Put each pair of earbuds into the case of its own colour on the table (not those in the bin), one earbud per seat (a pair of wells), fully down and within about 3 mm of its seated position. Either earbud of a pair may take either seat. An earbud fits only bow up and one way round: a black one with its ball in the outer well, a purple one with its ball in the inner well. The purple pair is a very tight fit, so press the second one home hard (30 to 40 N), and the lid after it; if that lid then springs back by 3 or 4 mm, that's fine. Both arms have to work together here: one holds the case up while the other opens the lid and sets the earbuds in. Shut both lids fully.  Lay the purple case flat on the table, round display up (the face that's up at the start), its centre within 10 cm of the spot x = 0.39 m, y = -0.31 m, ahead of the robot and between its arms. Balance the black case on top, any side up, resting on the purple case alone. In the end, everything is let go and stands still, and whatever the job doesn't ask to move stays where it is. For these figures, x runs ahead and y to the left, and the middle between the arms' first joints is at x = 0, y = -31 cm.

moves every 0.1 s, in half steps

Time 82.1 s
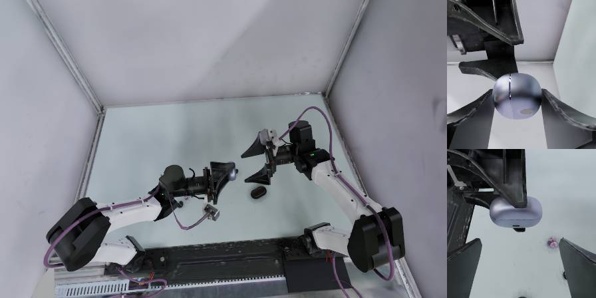C557 R510679350402515491491500600086 L505681349599502512499600498049

R467516489
R472516494
R472512494500502502500
R476514494
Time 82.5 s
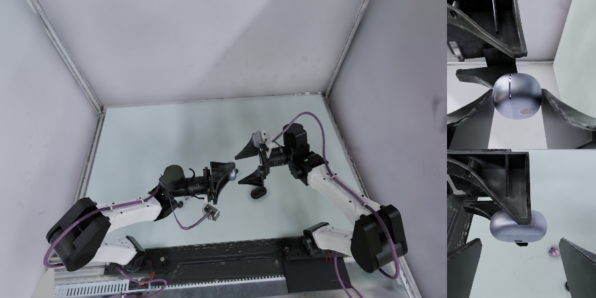C557 R505679349401514491491498600086 L505681349599502512499600498049

R484518495
R484522495
R484526495494502498500
R483526493492502497500
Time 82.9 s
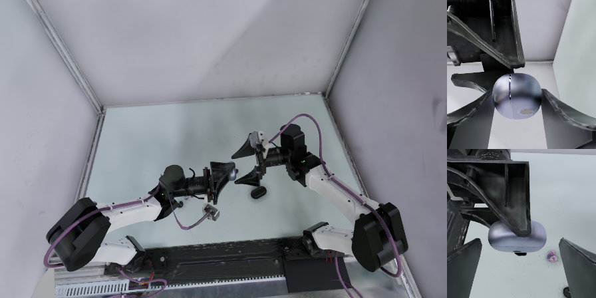C557 R503679349401513491491497600086 L505682349599502512498600498049

R483526493492502497500
R489526493492502497500
R494524496494502498500
R500524496494502498500
